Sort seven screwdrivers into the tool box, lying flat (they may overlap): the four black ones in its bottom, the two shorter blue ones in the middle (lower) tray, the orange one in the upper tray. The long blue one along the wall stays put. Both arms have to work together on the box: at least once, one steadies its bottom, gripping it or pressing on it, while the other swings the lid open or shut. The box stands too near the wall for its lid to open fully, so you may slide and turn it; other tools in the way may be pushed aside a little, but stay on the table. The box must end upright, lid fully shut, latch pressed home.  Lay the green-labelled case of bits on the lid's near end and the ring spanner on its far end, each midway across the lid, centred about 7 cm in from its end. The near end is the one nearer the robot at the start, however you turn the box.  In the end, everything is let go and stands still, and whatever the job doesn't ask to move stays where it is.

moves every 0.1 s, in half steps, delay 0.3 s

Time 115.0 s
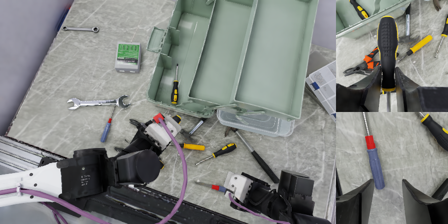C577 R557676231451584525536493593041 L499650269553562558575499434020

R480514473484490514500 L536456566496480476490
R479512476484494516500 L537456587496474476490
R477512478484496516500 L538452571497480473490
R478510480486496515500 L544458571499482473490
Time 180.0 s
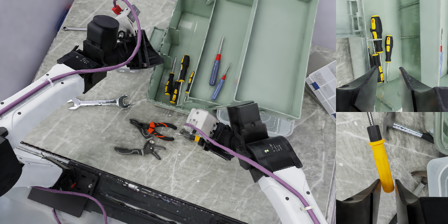C577 R537663264462591519543499590021 L495653327570553547569432474032

R521394512510522503490 L478486480491510469500
R525396506508522504490 L484484478492514467500
R527380512508526504490 L479490476489514464500
R523400511510522503490 L480494479490510472500
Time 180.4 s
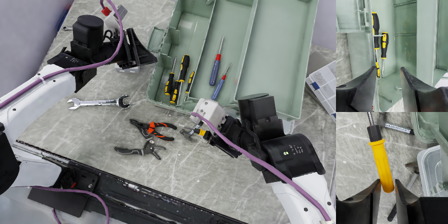C577 R538651266463590524550498587021 L490653327577547544560422480036

R528410513505524502490 L484502480489510470500
R535420515501526502490 L488512477487512469500
R544408527503530503490 L483524476484514466500
R536420523507524502490 L484524480486510473500
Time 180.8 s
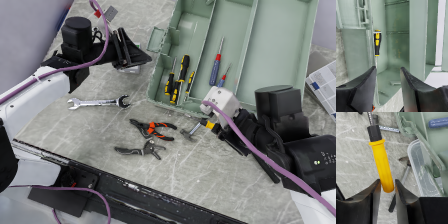C577 R540638268464588531557495582021 L487651327583539541549414483036

R545434526505524502490 L489524481487512470505
R554446532505526502490 L492520477489512468505
R567444551505530502490 L490528478487512464500
R554454540507524502490 L488526479489510474500
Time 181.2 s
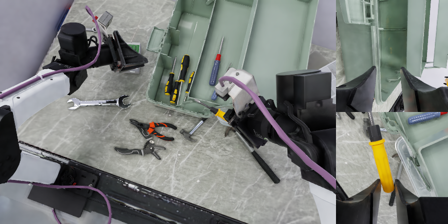C577 R544628273467588535565494576021 L485655326587531537537408489037

R554464540507522502490 L490518478491510475500
R557476541507520502490 L495510479496510476500
R569476558510524503490 L492516477494510472500
R558478550510520503490 L491522475493510479500
